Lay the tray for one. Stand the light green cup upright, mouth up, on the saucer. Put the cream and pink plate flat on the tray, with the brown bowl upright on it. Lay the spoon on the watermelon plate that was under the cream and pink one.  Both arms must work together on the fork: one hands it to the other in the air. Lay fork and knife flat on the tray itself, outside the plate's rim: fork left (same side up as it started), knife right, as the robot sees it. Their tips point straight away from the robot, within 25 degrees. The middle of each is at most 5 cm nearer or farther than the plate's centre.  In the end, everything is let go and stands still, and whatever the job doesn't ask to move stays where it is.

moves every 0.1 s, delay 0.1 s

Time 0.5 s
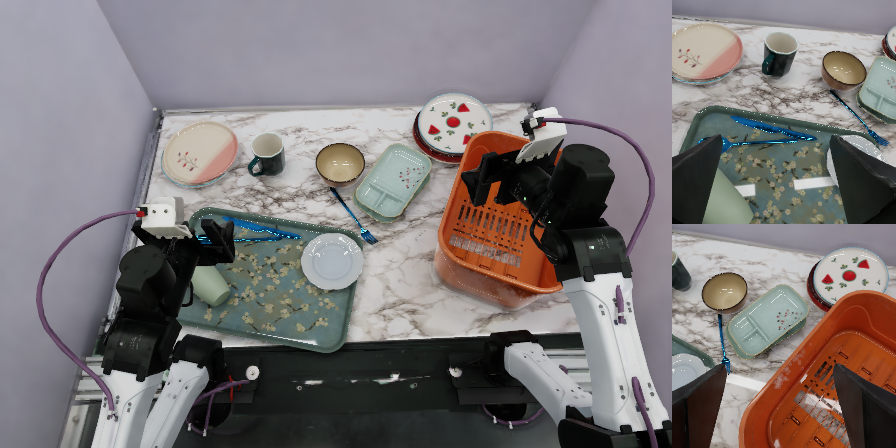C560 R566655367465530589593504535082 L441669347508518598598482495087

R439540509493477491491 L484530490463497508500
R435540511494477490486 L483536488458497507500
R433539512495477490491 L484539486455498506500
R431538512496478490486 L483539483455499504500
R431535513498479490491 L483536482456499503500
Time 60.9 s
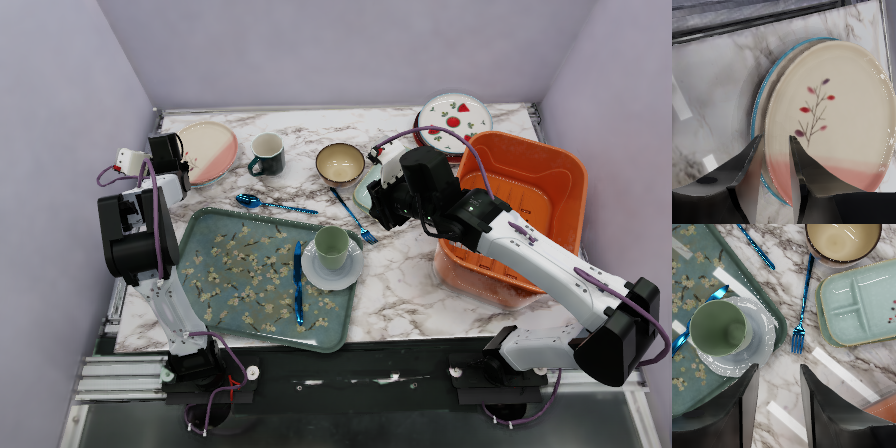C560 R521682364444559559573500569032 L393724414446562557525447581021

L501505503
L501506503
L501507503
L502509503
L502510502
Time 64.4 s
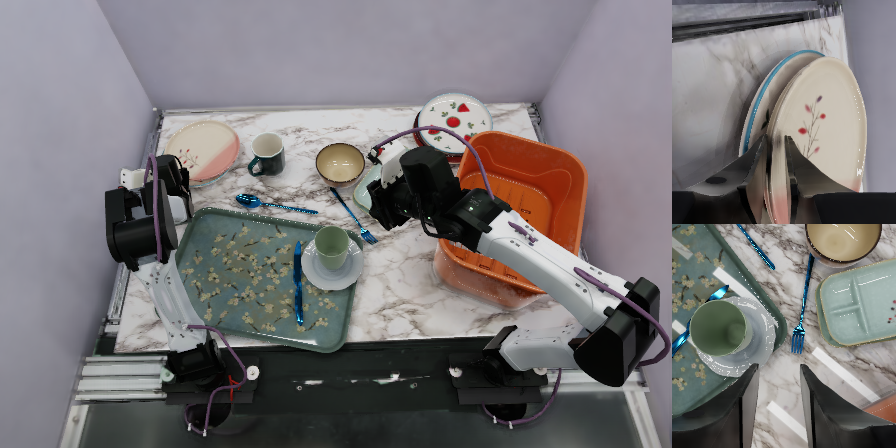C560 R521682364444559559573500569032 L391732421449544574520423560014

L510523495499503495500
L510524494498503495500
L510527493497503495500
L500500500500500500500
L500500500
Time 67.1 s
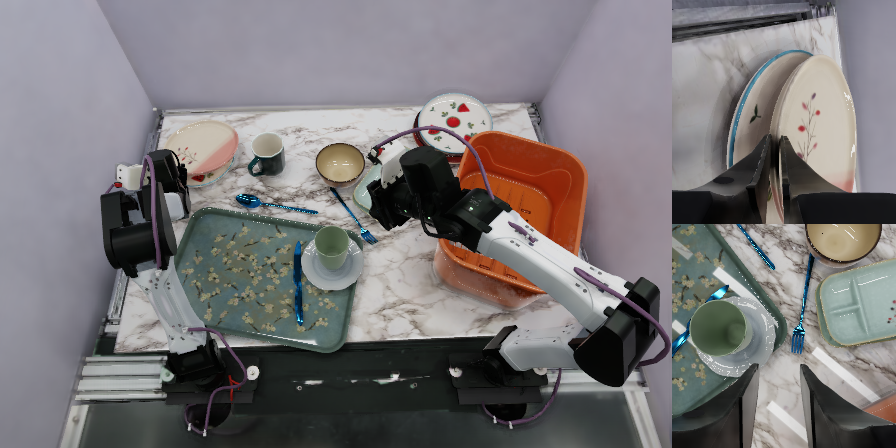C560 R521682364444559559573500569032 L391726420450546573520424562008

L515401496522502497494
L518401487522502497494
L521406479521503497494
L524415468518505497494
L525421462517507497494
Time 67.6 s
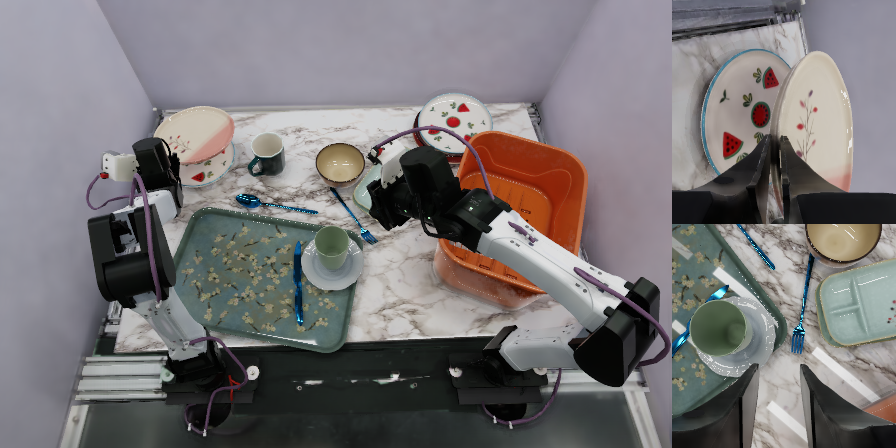C560 R521682364444559559573500569032 L394706413450543575521422559008

L526429455515511498494
L527435451514515499494
L528447448512521501494
L527457445511525502494
L529474444508530503493
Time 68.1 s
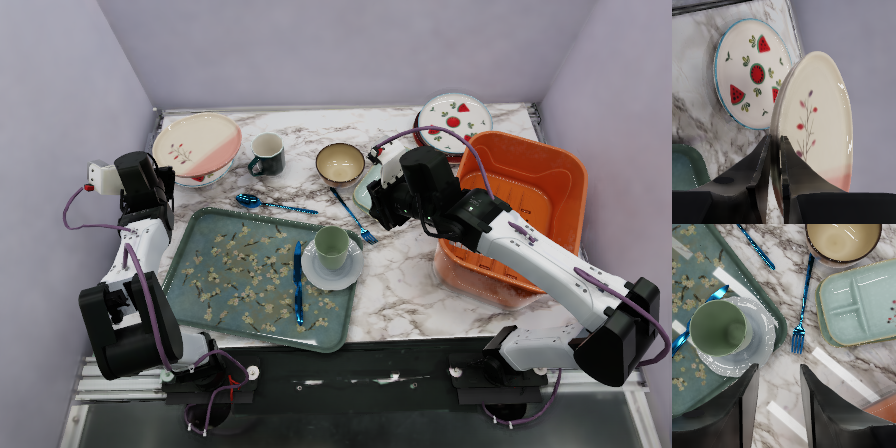C560 R521682364444559559573500569032 L402692392460543581527421555008

L533487444506535503493
L539501445504539502494
L543512445503542501493
L546521447503543499493
L547526448504544498493
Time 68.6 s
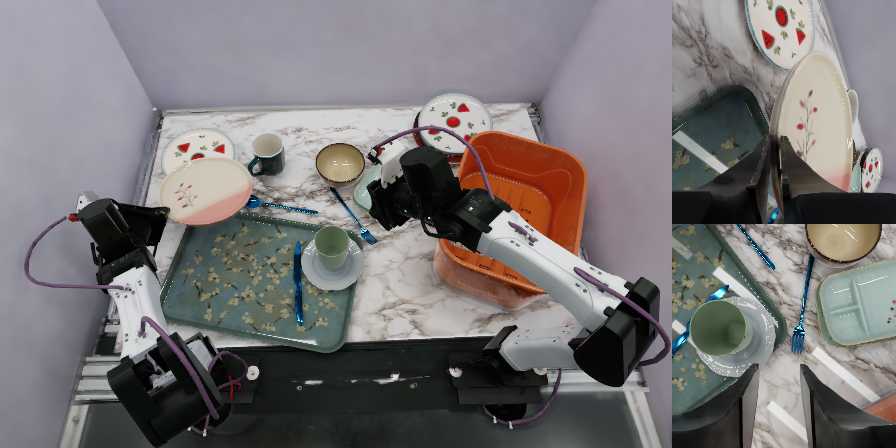C560 R521682364444559559573500569032 L407697368484548586544425550008

L546529454505541496493
L546529458507539494494
L544528466508534493494
L541528471509530491494
L537526478509524490494
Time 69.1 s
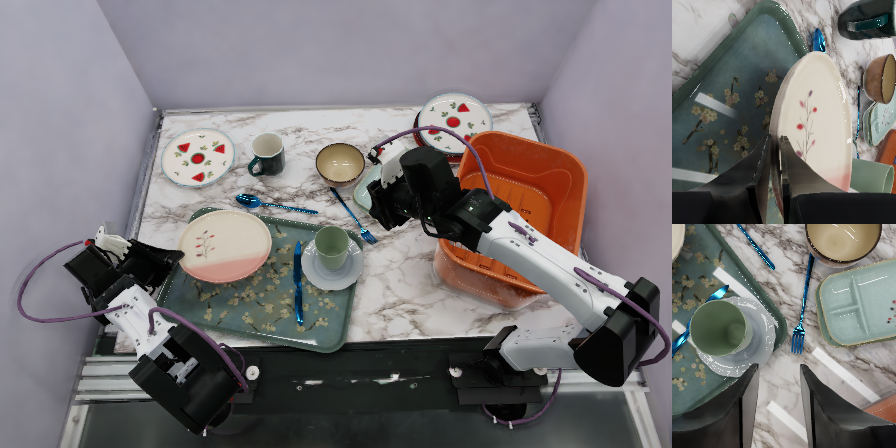C560 R521682364444559559573500569032 L413713351512554584559429537008

L534522483510520489494
L530516490511516489494
L527512495511512488494
L524507500512509488493
L522503502512507489494
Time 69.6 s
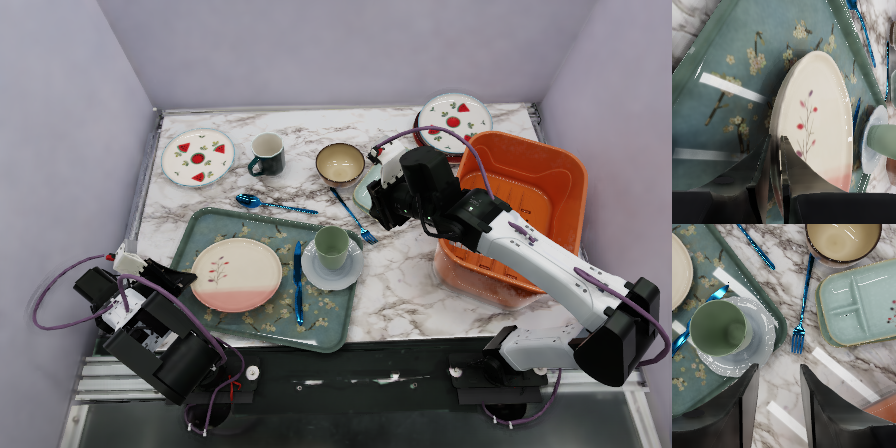C560 R521682364444559559573500569032 L417726345525555580563429530008

L520502501510506490494
L519502500508505490494
L517501499507504491494
L516502498505503492494
L515501497505503493494
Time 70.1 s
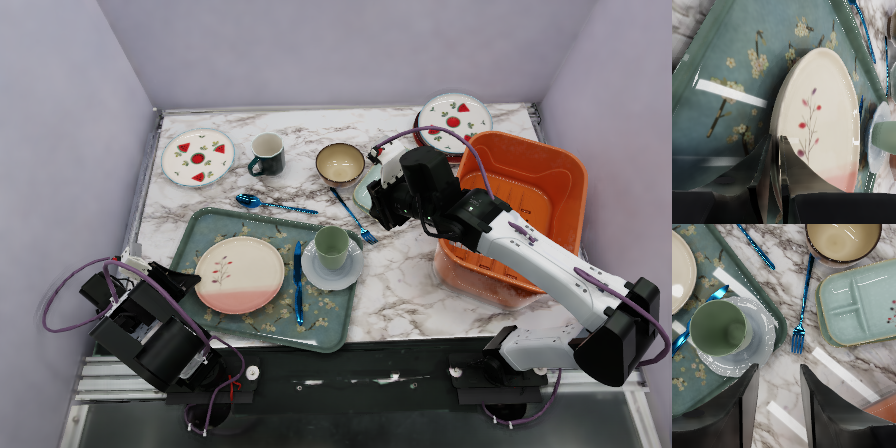C560 R521682364444559559573500569032 L418730345527551581563427525007

L514501497504503493494
L513503496502502494494
L512504495501502495494
L511505494500501497494
L510507493499501498495
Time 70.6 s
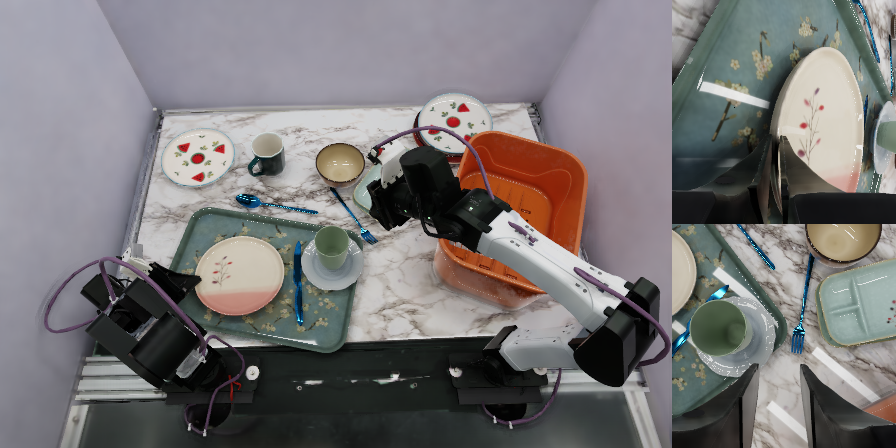C560 R521682364444559559573500569032 L418731346527551582565428524007

L509508493
L508509493498500498495
L509508493498500498495
L509507494
L509505494499500497522
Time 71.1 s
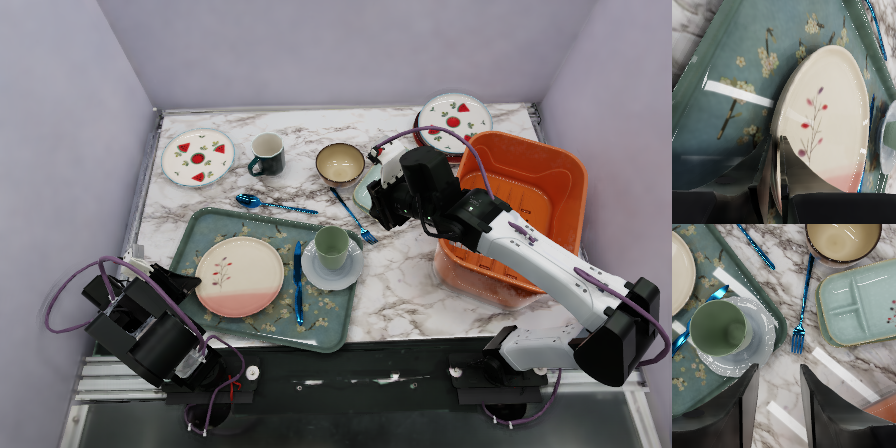C560 R521682364444559559573500569032 L418733345527553581566429525006

L509504495500500497522
L509503496500501497520
L509504495
L508505495
L508505495
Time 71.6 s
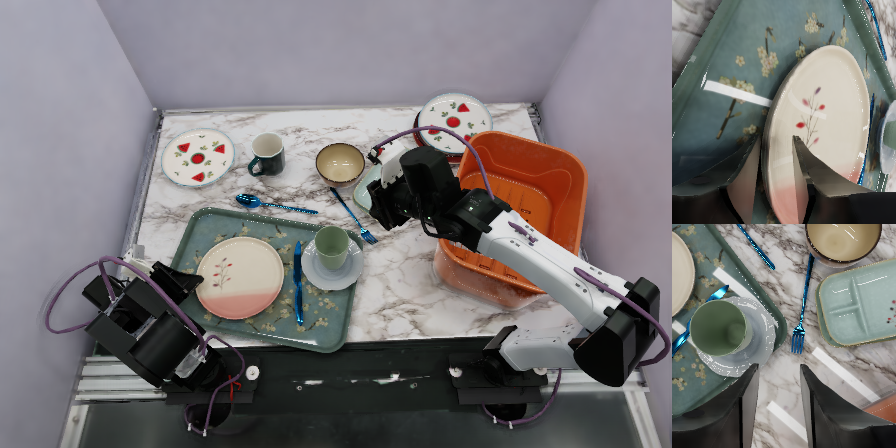C560 R521682364444559559573500569032 L418733345527552581566429524026

L508505495
L508505495
L508505495
L507504495
L507503494
L505499494499499497500
L503496493499498497500
L500490493500496496500
L498484493500495496500
L497477495501494496500
L496471497502494496500
L496469498502493495500
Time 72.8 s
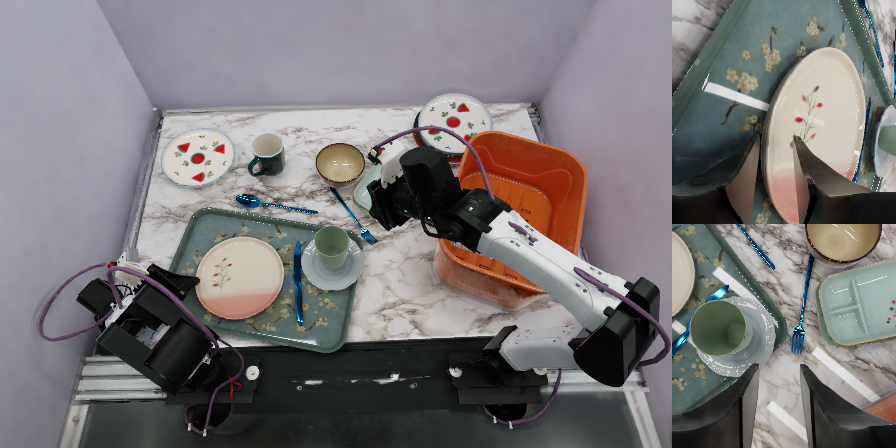C560 R521682364444559559573500569032 L416729343522553582565429528027

L498470498501493494500
L502475498500493492500
L505478499500493492500
L505483499500494492500
L504486499500495493500
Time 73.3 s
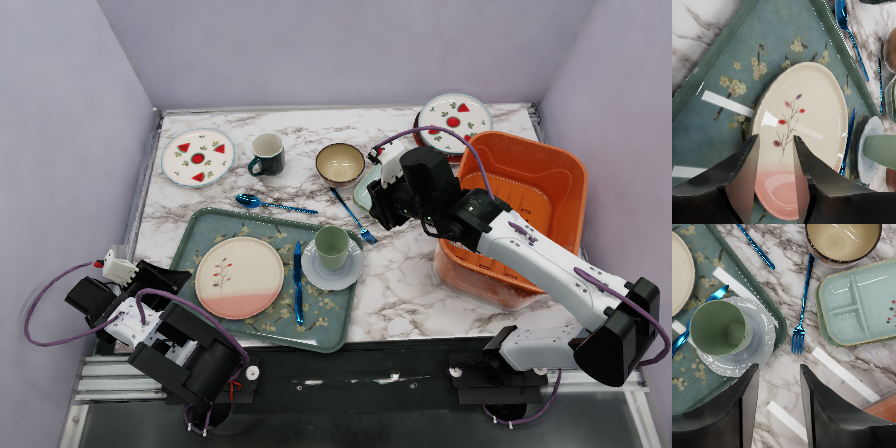C560 R521682364444559559573500569032 L414721343515551585563429532027

L503490500500497494500
L502492500500498494500
L501492501500498496500
L501492501501498496500
L501492501501498496500
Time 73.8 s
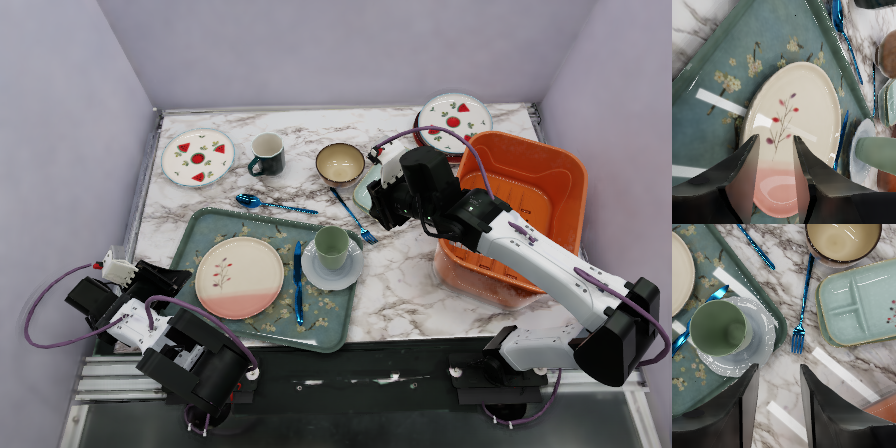C560 R521682364444559559573500569032 L415720342514552584560428534027

L501492501501499497500
L501493501501499497500
L501493501501499497500
L501493501501499497500
L501493501501499497500
L501493501501499497500
L501493501
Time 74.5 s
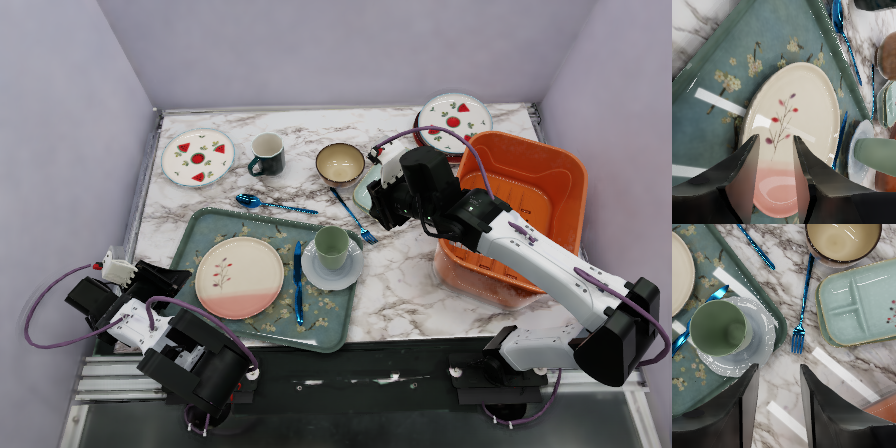C560 R521682364444559559573500569032 L415720342514552584559427535027

L501494501
L501496501
L501497501
L501498501
L501498501
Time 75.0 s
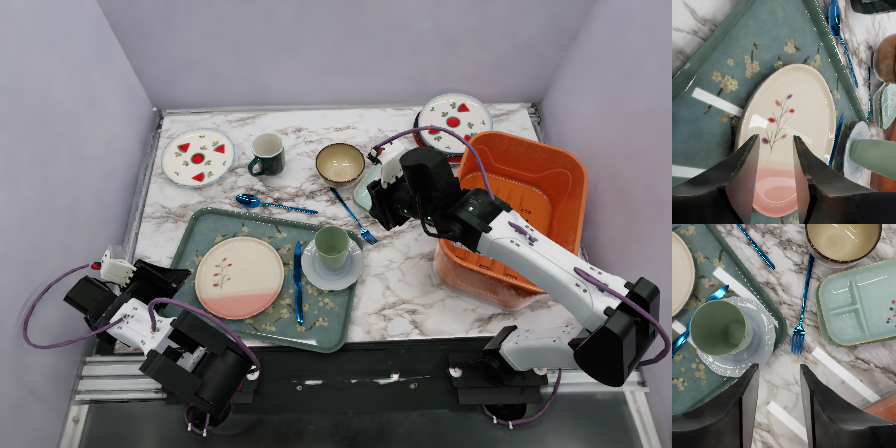C560 R521682364444559559573500569032 L415719343514551585558427535027

L501498500
L501498500
L501498501
L501498501
L501498501
L501498501
L501498501
L501498501
L503498502500502498500
L505498504499502497500
L511499509493503494500
L518502513488503491500
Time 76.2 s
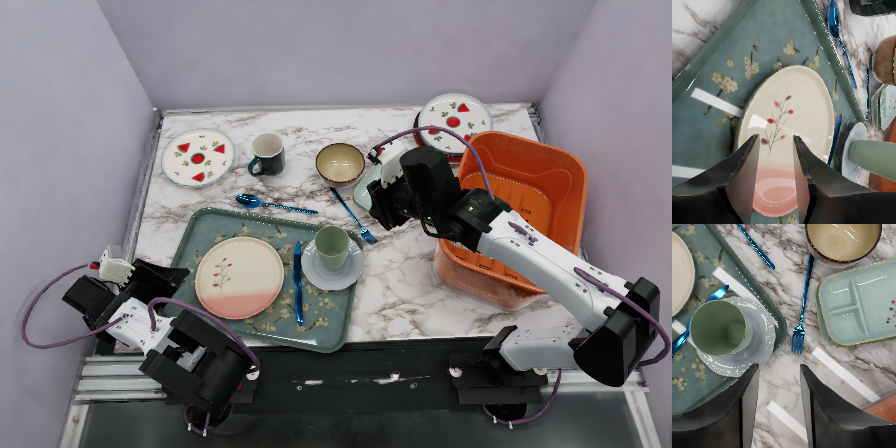C560 R521682364444559559573500569032 L415718343514552585558426535027

L527505520479503488500
L530508524472500486500
L537510531463496486500
L540512535456492488500
L544514539452486495500
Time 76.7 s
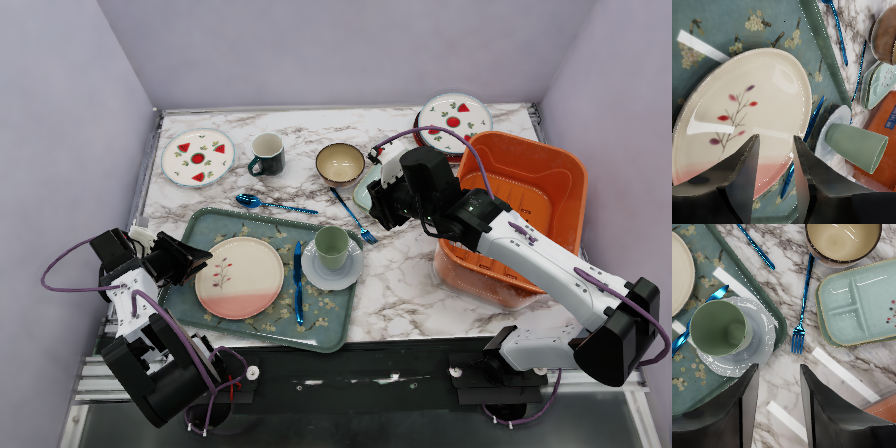C560 R521682364444559559573500569032 L429717354533567566552429547027

L545515540451481502500
L546516541454474512500
L546516541457471519500
L545517541464467528500
L542517541470466534500
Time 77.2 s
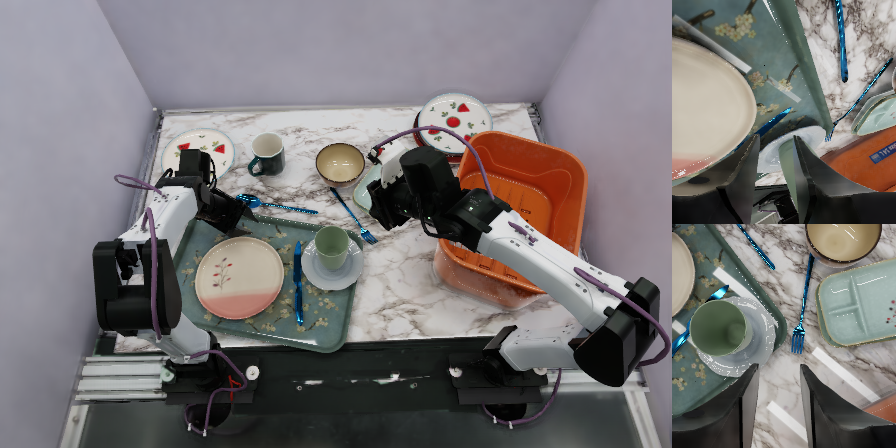C560 R521682364444559559573500569032 L453718375525593528548463580027

L535519534478467538500
L527518528484468540500
L513518517489472537500
L503516511493477535500
L491515500495483529500
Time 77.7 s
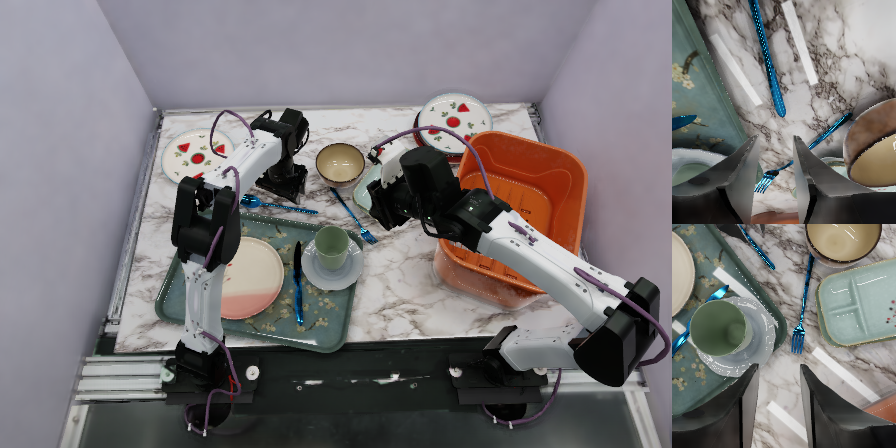C560 R521682364444559559573500569032 L476722395489599512530491595027

L485513496496488524500
L481510491497492518500
L483507492497495514500
L485506492498497511500
L486506493497499510500
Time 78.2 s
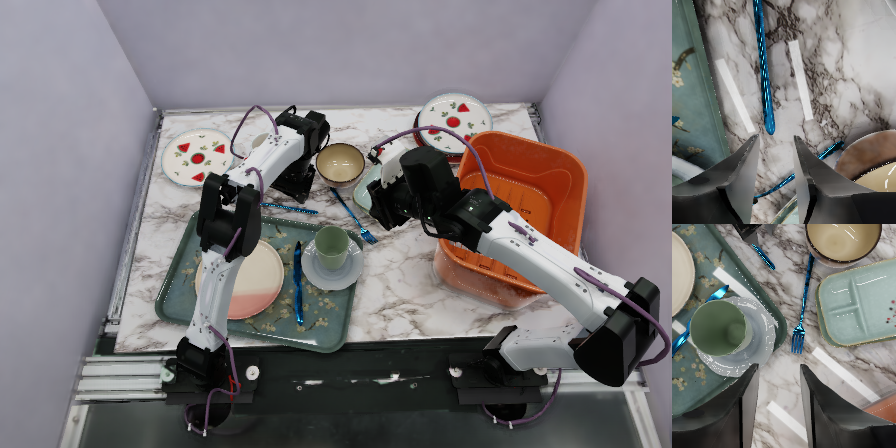C560 R521682364444559559573500569032 L477725397473596508518497598027

L488507493497500509500
L488507493497500509500
L489507493497500509500
L489507494497500509500
L488507494497500509500
L488507494498500509500
L489506493498500508500
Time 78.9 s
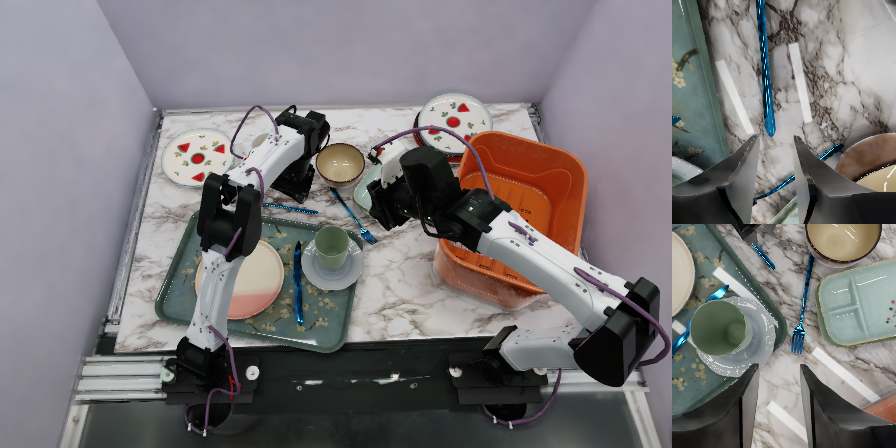C560 R521682364444559559573500569032 L476725397472596508517497598027

L489506493497501508500
L489506493497501508500
L489506493497501508500
L489507493497501508500
L489506493497501508500
L490506493497501508500
L491506493497500507500
L491507494498500507500
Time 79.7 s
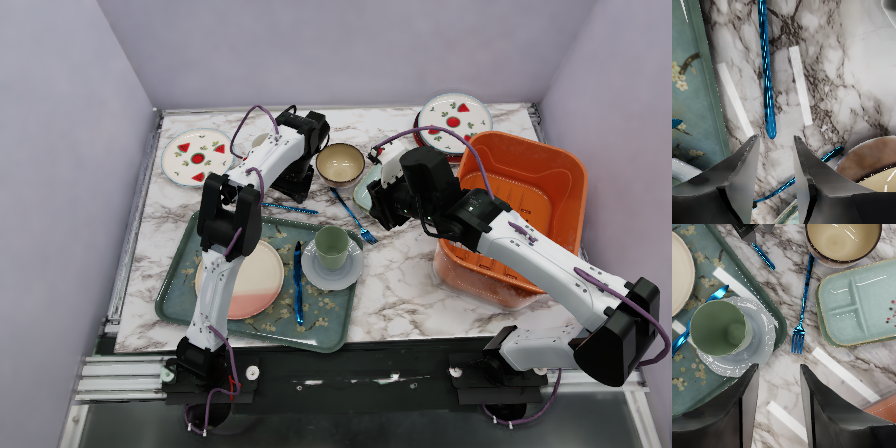C560 R521682364444559559573500569032 L475725397470595508517498598027

L491507495498500506500
L492507495498500506500
L492507495498500506500
L492507494498500506500
L492507495498500506500
L492507495498500506500
L492507495498500506500
L492507495498500506500
L492507495498500506500
L493507494497500505500
L494506494497500504500
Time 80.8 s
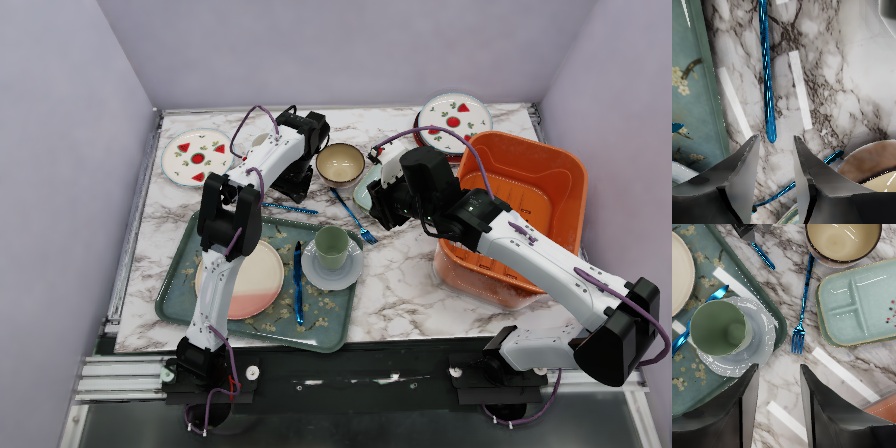C560 R521682364444559559573500569032 L474725397468594508517497598027

L496505494497501503500
L498503495
L498503495
L499503495
L499503495
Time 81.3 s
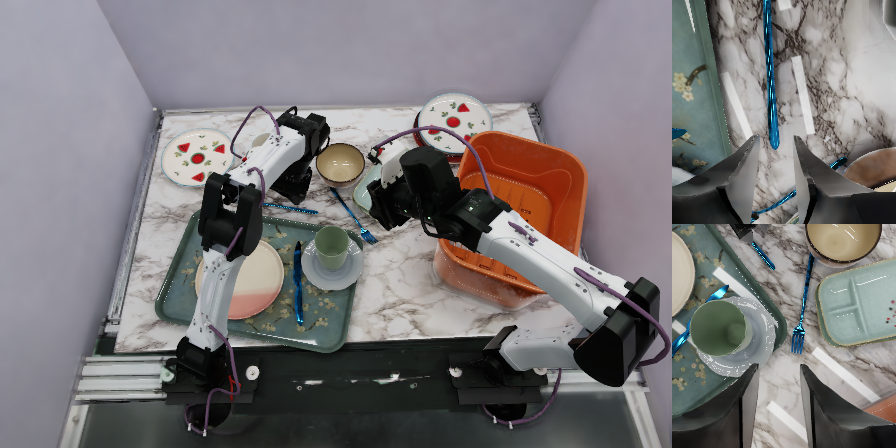C560 R521682364444559559573500569032 L473726397466594507517499598027

L499503495
L499503495
L499503495
L499502496
L499501498
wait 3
L499502499
L499505500
L499511500
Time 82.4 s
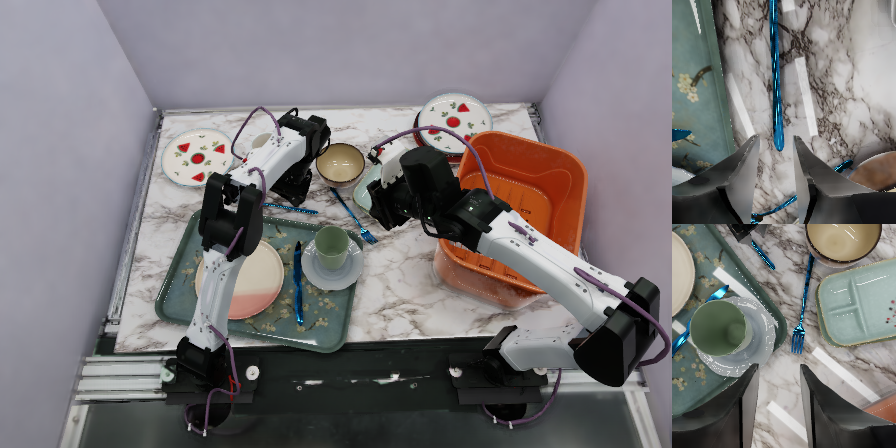C560 R521682364444559559573500569032 L473726396465593506518501598027

L499515502501499500500
L499520504
L500522507
L502521509503499498500
L504519510504499498500
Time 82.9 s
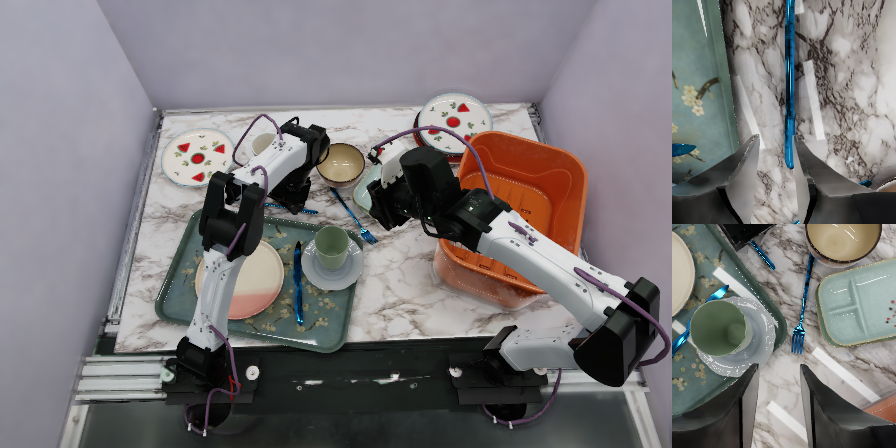C560 R521682364444559559573500569032 L472733393463593503518504598027

L507518510504499498500
L508518509504499498500
L508519508504499498500
L509523506503499498500
L510524506503499497500
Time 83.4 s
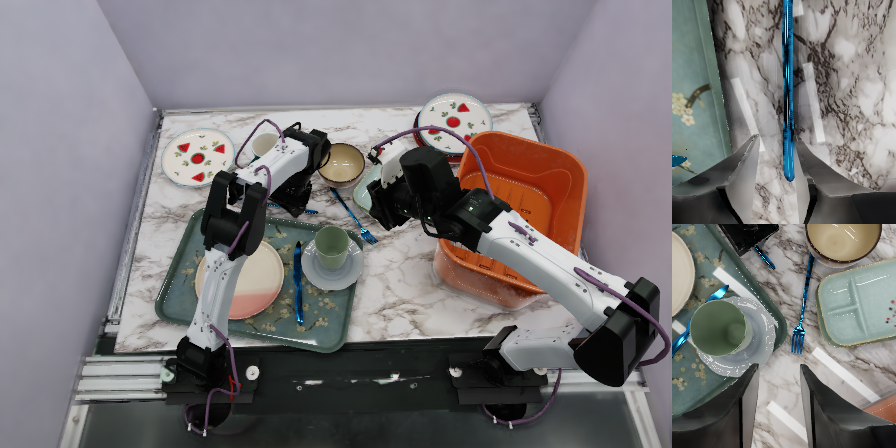C560 R521682364444559559573500569032 L472736394462592503518504598027

L510525506502498496500
L510525506502498496473
L510525506501498495473
L510525503500498495483
L508525498497499496500
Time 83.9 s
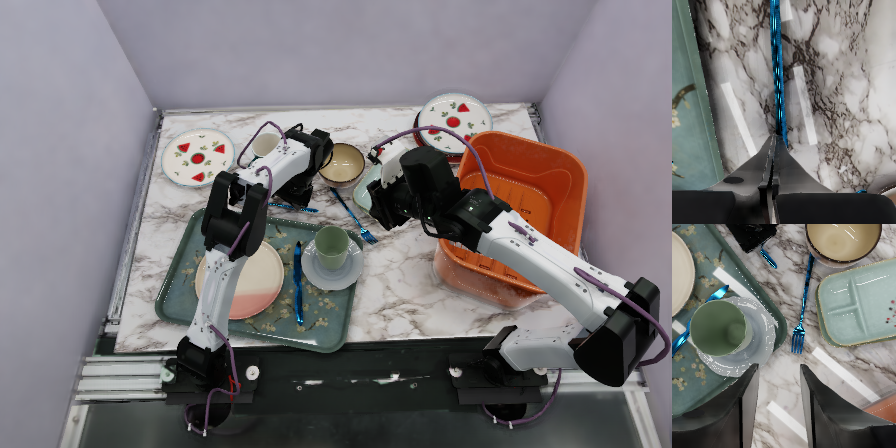C560 R521682364444559559573500569032 L473736396461592508518499598000

L508525498497499496500
L508525498497499496500
L507523498497499496500
L507522498497499496500
L505517498497499496500
L504511498497499496500
L502502498497499496500
L501493499498499496500
L496481498497500495500
L492469497497501495500
L480457497496505494500
L472445500498509492500
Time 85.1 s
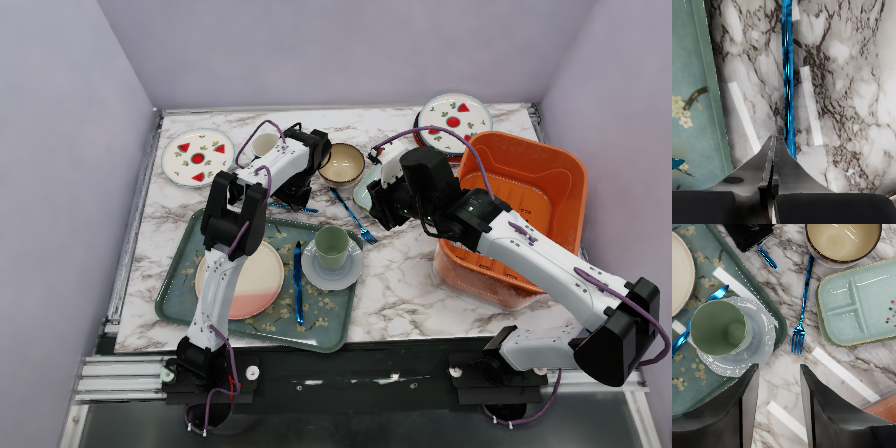C560 R521682364444559559573500569032 L471735394461592504518504598000

L459436501498515489500
L451431502499521487500
L440438502498529487500
L432448502497536487500
L429465509497543488500
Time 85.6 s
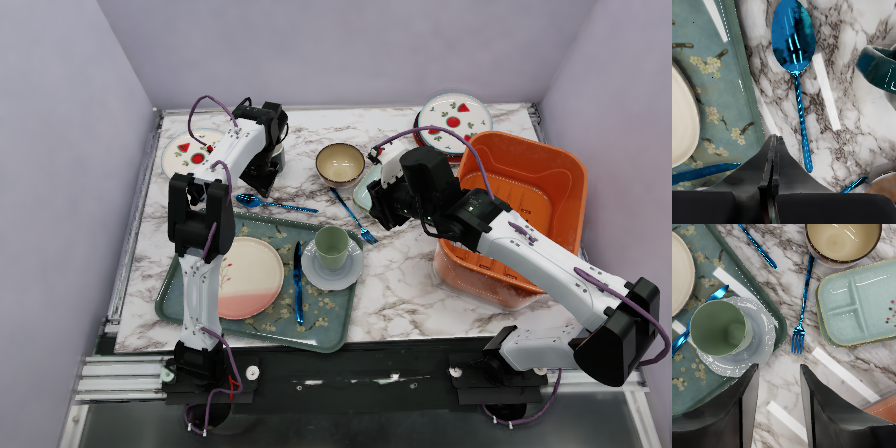C560 R521682364444559559573500569032 L451718395469595505533506594000

L429475518499549489500
L435485535503553491500
L439491551509557492500
L448506559510555495500
L455519557510553497500
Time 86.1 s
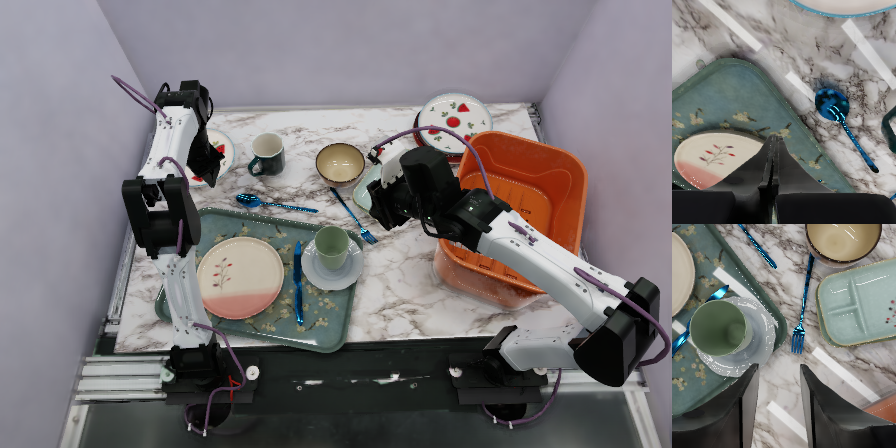C560 R521682364444559559573500569032 L421713400481598510573507568000

L466519552510545498500
L474514549512539498500
L483504542513529498500
L489499535513521498500
L494495527512514498500
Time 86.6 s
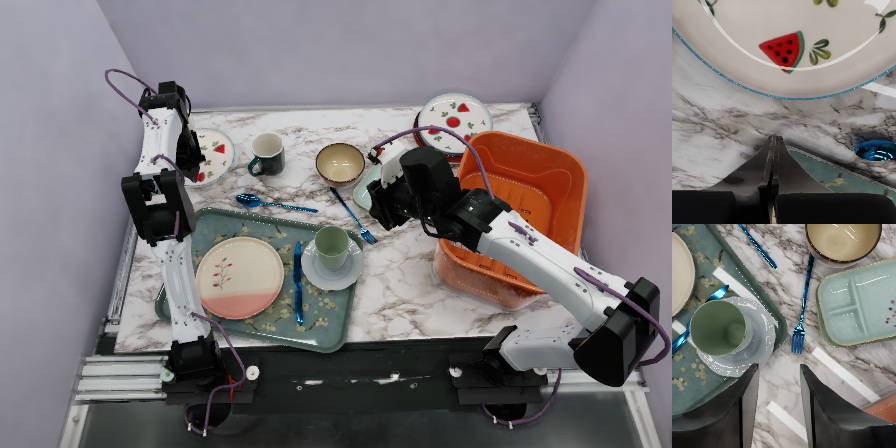C560 R521682364444559559573500569032 L408724411489598516595506531000

L497492524512509498500
L498490523512506498500
L499490521511504497500
L499490518510503497500
L500491517509503497500
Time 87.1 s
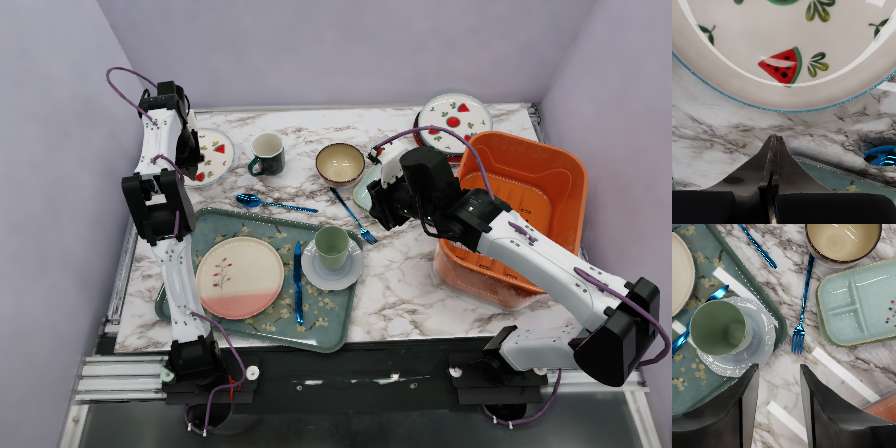C560 R521682364444559559573500569032 L407725413490598519597506524000

L499490517509503497500
L499490517509503497500
L500490517509503497500
L500491517509502497500
L500491517509502497500
L500491517509502497500
L500491517509502497500
L500490517509502497500
L499491515509502497500
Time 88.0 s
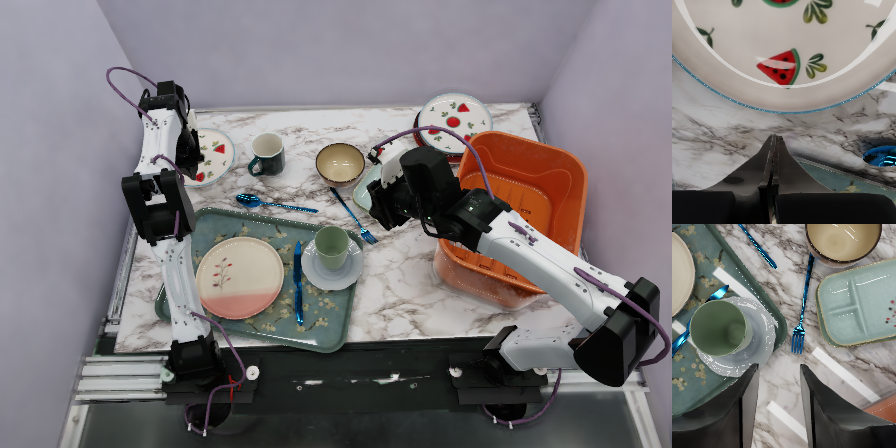C560 R521682364444559559573500569032 L407725414490598520597505523000

L498491513507502498500
L498492510506501499500
L499492508505501499500
L499492508505501499500
L500492507504501499500
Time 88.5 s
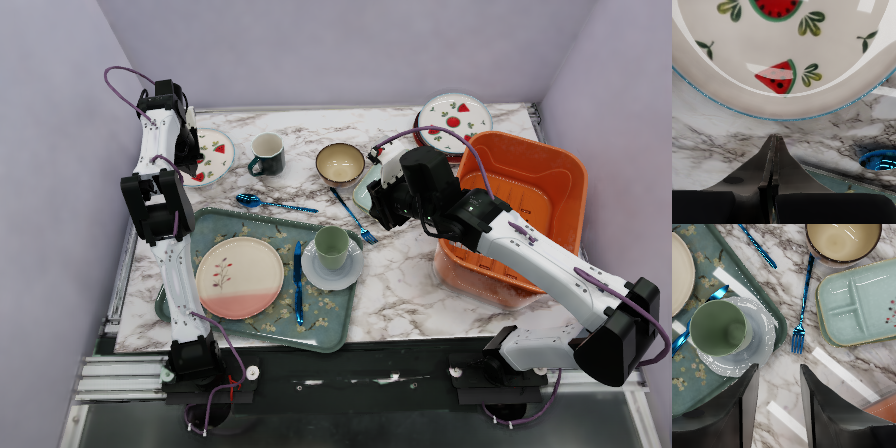C560 R521682364444559559573500569032 L407725416492597523597503523000

L499492506504501499500
L499492506504501499500
L499492506504501499500
L499492506504501499500
L499492506504501499500
L499492506504501499500
L499492506504501500500
L499492506504501500500
L499493505503500500500
